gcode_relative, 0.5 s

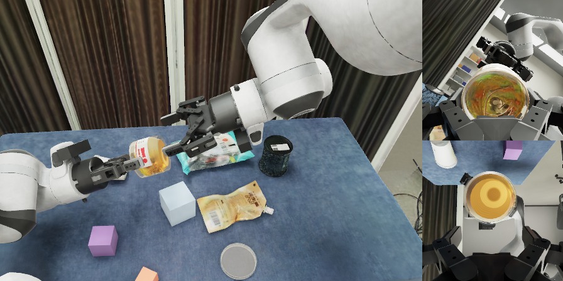R 423 60 285, -11 93 -36, -99 -11 1, 85. L 421 108 222, 8 -94 34, -83 12 54, 81. Camera -57 -3 722, 73 -5 -68, -4 -100 3

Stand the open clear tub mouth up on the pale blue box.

T1 G91 G1 X0.1 Y0.3 Z0.0 A0.2 B0.1 C-0.2 S85.0
T2 G91 G1 X0.0 Y0.0 Z0.0 A0.0 B0.0 C0.0 S40.5
